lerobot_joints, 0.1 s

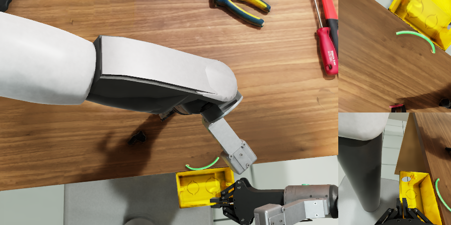R joints -63 55 17 -122 8 -23 57, 119 -146 -13, -1 84 -54, 99 10 13, 2. L joints -101 -3 117 -97 -24 45 -60, 314 -58 11, 14 12 -98, -66 75 0, 10. Camera 151 0 845, 17 -7 -98, -1 -100 7
{"right_j1.pos": -62.8, "right_j2.pos": 54.8, "right_j3.pos": 16.5, "right_j4.pos": -122.3, "right_j5.pos": 8.5, "right_j6.pos": -22.9, "right_j7.pos": 56.6, "right_grip.pos": 3, "left_j1.pos": -100.6, "left_j2.pos": -2.9, "left_j3.pos": 117.4, "left_j4.pos": -97.2, "left_j5.pos": -23.9, "left_j6.pos": 45.3, "left_j7.pos": -59.5, "left_grip.pos": 15}

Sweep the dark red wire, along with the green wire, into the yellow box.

{"right_j1.pos": -62.8, "right_j2.pos": 54.8, "right_j3.pos": 16.5, "right_j4.pos": -122.3, "right_j5.pos": 8.5, "right_j6.pos": -22.9, "right_j7.pos": 56.6, "right_grip.pos": 0, "left_j1.pos": -100.3, "left_j2.pos": -4.7, "left_j3.pos": 116.7, "left_j4.pos": -99.1, "left_j5.pos": -20.2, "left_j6.pos": 41.3, "left_j7.pos": -60.5, "left_grip.pos": 15}
